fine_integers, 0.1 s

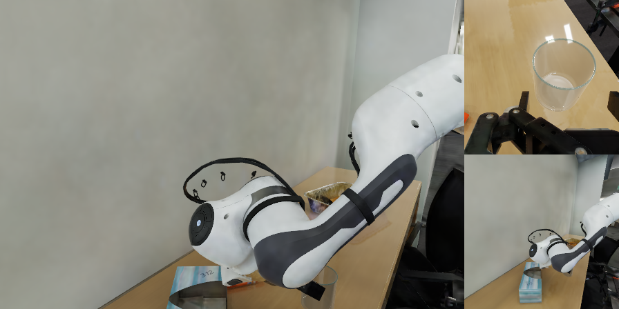R 503 199 90, -26 -73 -63, -94 33 0, 89. Camera 309 771 518, 55 -80 -23, -82 -57 0
50282,19856,8995,13501,-19044,6392,8880

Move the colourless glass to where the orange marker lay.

49462,17317,6929,13612,-19190,6358,8879
